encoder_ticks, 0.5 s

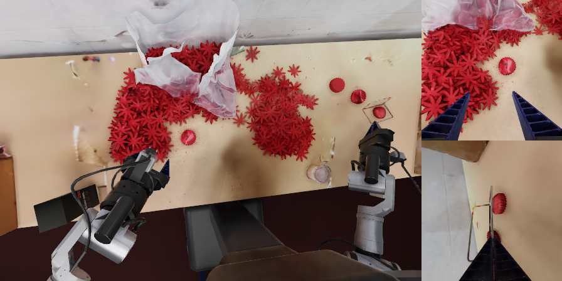R joints 11 -17 -17 -96 20 27 44, 348 -565 72, 64 -62 -45, -43 20 -88, 4. L joints 24 79 -3 -135 50 30 79, 313 260 160, 57 -38 -73, -56 -83 0, 69. Camera 318 168 892, 4 -11 -99, -10 -99 10
2170,1851,1849,957,2281,2351,2544,4,2323,2942,2012,511,2619,2395,2944,69

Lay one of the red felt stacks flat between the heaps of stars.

2204,1723,1894,865,2208,2505,2458,0,2324,2942,2012,511,2620,2395,2944,70
